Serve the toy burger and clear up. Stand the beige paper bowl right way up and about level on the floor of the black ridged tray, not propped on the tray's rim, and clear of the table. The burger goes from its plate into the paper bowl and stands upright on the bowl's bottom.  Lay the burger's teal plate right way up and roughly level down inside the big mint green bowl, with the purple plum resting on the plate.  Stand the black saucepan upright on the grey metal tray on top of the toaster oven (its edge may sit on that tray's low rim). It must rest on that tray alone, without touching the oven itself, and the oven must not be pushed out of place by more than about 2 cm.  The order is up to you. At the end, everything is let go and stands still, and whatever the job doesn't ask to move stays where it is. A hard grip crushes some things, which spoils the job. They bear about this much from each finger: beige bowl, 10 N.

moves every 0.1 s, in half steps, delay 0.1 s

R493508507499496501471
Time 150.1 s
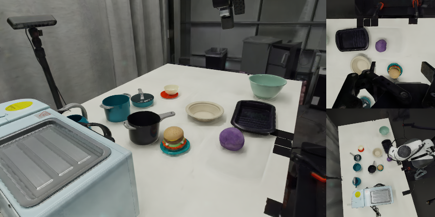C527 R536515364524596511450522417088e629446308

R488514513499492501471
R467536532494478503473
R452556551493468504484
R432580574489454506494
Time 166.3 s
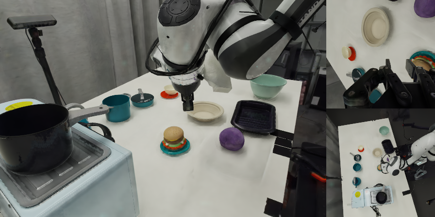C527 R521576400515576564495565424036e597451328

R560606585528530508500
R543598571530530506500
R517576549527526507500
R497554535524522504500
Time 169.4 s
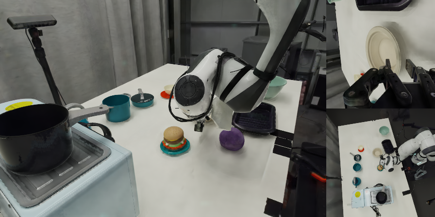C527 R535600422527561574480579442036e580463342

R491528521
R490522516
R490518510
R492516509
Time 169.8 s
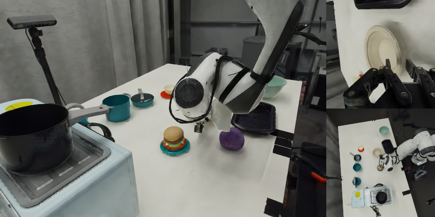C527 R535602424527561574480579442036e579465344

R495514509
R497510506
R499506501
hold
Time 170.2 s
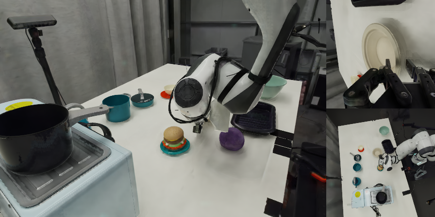C527 R535604425526563573479578441036e578466345

hold
hold
R500496497
R500496497
R500496497
R500496497
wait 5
R503500503500500500478
R504504507500500500478
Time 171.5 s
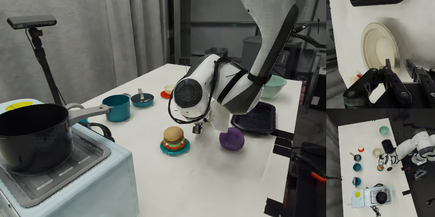C527 R534604425526563573479578441034e578466345

R506508511500500500480
R507514515500500500490
R510518518
R510524521
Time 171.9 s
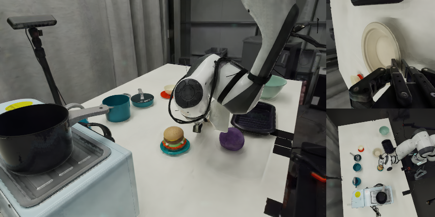C527 R534604425525562574479578441014e578466345

R509526520
R506528520
R503524517
R500520514
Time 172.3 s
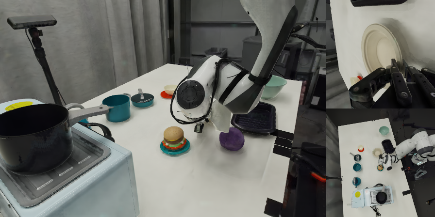C527 R536606427526562574479578441014e577467346

R499518513
R497516511
R499514510
R500510506
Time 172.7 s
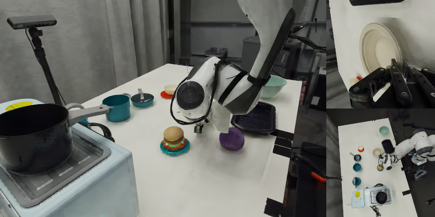C527 R536607428526563574479578441014e577468347

R500506503
hold
hold
hold
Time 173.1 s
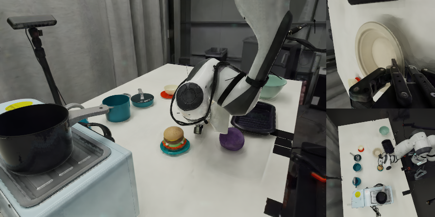C527 R536608429526563573479578441014e576469348

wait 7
R501488501
R503478503
R504462504
R506450506497502500500
R518424504493512502500
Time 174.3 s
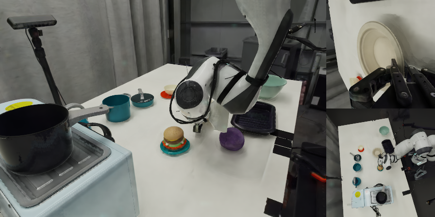C527 R534605430525562574478578442014e578467347

R534404499486522503500
R579408490480530503500
R620420482479532505500
R655446474480530503500
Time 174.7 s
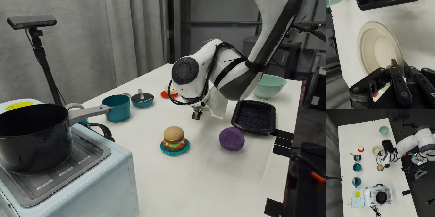C527 R540594432531567567467574441014e585461345

R673466467482526502500
R675482462483520503500
R669490460483518503500
R651492461485516505500
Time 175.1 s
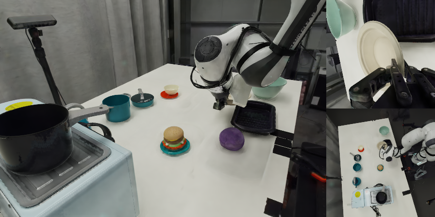C527 R564591430538572558457569442014e597455341

R629490466486514503500
R593490473489510503500
R566490477490506502500
R536490482494502500500
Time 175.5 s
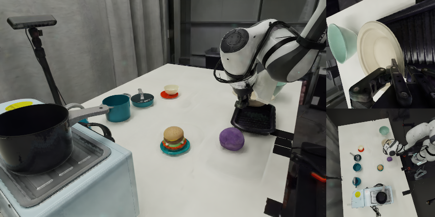C527 R581590428541575551451566443014e605451339

R521492484
R512494487
R510496490
R508496491
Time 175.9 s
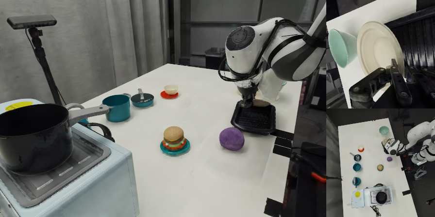C527 R582590427541576551450565443014e607450338

R507496493
R507494493
R507494496
R506496497
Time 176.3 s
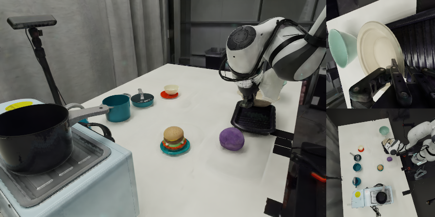C527 R583590426541576551451565442014e607450337

R504498498
hold
hold
hold
